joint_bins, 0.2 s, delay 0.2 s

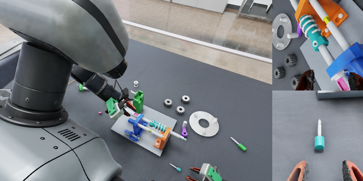R joints -9 100 -68 63 -31 -120, 245 -303 33, 10 85 -51, 99 -11 1, 28. L joints -23 146 -35 45 60 23, 293 -8 177, 18 -68 -71, -61 50 -62, 28. Camera 4 -197 696, 57 33 -76, 50 -87 0

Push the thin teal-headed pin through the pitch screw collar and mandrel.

127 132 128 124 133 131 83 128 128 128 128 128 128 82
